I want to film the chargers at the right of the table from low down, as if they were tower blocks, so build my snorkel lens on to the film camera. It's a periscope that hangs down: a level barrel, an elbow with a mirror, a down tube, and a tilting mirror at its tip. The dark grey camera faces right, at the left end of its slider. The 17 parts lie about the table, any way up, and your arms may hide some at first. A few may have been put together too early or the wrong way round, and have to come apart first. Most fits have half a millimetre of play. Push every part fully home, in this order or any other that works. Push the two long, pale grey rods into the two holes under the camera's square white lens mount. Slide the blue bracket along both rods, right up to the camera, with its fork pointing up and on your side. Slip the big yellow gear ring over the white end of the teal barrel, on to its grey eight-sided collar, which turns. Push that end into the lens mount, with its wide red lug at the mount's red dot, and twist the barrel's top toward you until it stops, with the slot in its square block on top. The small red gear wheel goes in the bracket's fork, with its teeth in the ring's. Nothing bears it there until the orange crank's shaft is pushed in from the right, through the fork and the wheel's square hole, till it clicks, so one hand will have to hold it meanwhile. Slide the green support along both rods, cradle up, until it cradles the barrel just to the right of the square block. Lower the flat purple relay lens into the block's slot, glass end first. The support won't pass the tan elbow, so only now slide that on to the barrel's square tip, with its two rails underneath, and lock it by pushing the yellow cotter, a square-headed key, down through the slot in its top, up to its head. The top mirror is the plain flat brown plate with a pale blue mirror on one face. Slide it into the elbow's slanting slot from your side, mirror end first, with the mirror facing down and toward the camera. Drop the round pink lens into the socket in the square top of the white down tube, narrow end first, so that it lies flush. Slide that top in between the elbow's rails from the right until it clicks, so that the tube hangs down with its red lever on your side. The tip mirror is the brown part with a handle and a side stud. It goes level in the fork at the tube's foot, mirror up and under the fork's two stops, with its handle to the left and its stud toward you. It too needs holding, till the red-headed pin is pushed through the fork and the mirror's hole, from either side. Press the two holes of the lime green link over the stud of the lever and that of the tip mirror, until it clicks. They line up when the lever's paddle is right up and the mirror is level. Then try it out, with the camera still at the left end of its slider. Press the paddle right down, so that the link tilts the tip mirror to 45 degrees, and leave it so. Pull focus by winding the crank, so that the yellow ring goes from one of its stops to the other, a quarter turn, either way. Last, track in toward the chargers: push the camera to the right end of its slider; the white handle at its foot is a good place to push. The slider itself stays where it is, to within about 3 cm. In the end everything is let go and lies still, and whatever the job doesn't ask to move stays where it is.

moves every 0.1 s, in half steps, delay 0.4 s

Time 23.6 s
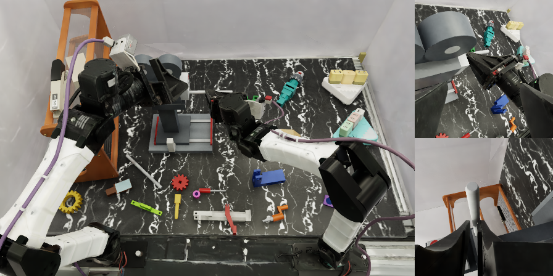C559 R496681399479529594500596471010 L473646378556525579576447463088

R455504491499486506492
R459502491500486504491
R471502489500488504491
R500500500500500500491
